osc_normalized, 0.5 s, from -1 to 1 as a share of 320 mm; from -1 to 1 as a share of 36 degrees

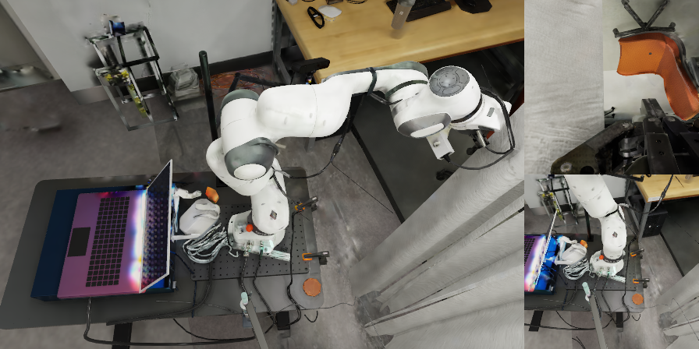R 573 50 581, 63 12 -76, -15 99 3, 1. Camera -46 -470 1351, 3 49 -87, 100 -6 0

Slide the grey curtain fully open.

[0.060, -0.269, 0.000, 0.000, 0.001, 0.000, 0.99]
